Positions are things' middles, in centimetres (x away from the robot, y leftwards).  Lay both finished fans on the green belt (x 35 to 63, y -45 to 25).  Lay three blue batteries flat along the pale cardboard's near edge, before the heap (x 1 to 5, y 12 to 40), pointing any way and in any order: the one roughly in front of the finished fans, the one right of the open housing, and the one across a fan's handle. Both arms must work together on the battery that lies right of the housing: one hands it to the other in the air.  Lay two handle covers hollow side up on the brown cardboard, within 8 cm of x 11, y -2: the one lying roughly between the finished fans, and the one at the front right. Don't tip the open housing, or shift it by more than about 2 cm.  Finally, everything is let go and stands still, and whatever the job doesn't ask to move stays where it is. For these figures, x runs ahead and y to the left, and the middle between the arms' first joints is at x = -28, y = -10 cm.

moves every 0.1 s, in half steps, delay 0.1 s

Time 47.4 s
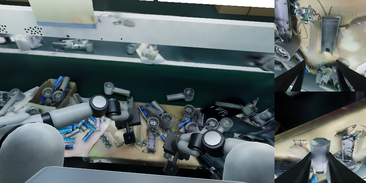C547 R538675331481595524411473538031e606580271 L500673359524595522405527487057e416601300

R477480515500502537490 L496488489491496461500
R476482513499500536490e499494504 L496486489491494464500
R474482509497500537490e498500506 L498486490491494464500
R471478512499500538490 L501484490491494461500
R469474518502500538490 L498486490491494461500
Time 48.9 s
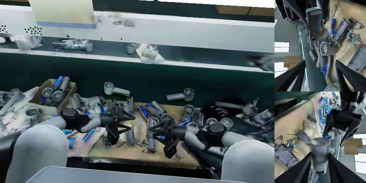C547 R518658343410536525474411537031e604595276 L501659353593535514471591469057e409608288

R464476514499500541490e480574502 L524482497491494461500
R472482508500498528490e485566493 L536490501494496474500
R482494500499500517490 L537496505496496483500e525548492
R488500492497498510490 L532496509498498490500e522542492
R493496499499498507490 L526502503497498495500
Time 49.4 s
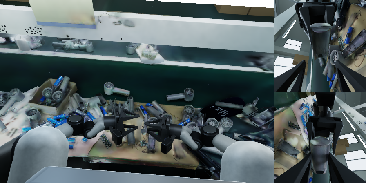C547 R512654346404514525496407537031e600608277 L508656353598513516493593465057e413617287

R493490505502500507490e494532485 L523502501
R496492502500500506490e496536481 L516502503498498496500
R491500489498498506490 L513504503
R488500487498496506490 L510506503
R490494497 L509506505
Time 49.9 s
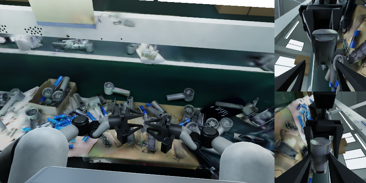C547 R512654347404510526501407537031e599613274 L513655353598510516497593464057e416621287

R494492500499498504490e495524488 L509506505498498499500
R494492500e493530484 L509508505e511518493
R492496494 L506506502e508516494
R489498488 L501506498
R494494495 L497506500
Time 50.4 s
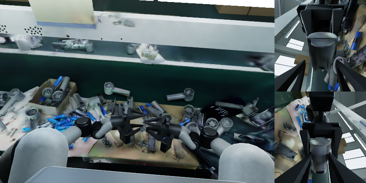C547 R512654347404508526503407538031e598617272 L515656354598509516498593463057e418624287

R495494496 L496506502
R497496497 L497504500
R497496497
L497504500
L499504502
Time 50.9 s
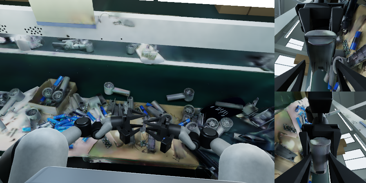C547 R511653347404507525503407538031e598617272 L515656354598509516498593463057e418624287

hold
hold
L501500498500500500460
L500500500500500500460
L500502500500500500460
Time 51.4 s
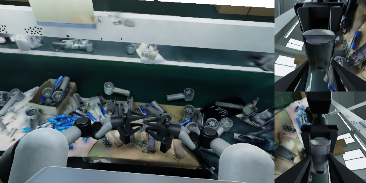C547 R511653347404507525503407538031e598617272 L515656354598509516498593463038e418624287

L500500500500500500469
L501498498500500500469
L500500500500500500469
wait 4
R500500500502500501524
R500500500502500501524
R498500499500500500523
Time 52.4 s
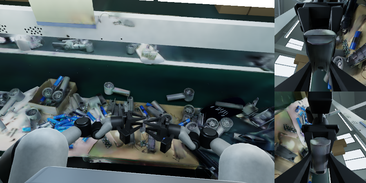C547 R511653347403507525503407538040e598617272 L515656354598509516498593463032e418624287

R500502500500500500506
hold
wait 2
R521502494503500497500 L483498496
R542502491504498495500 L465498494500500503490
R556508490509494484500 L450500494500500516490
